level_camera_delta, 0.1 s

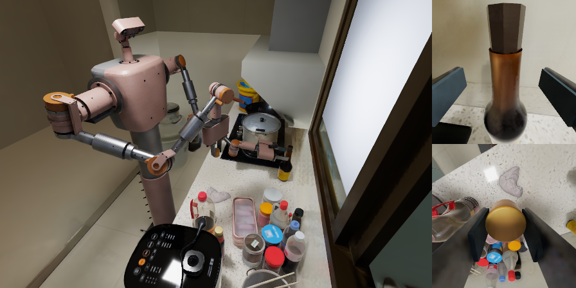R 1 567 767, 1 100 0, 64 -1 77, 33. L 396 726 961, 98 16 -14, -14 2 -99, 77. Camera 907, 0 56 83, 100 0 0

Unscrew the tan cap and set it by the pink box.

R499501502500500500467 L466473501499502502501
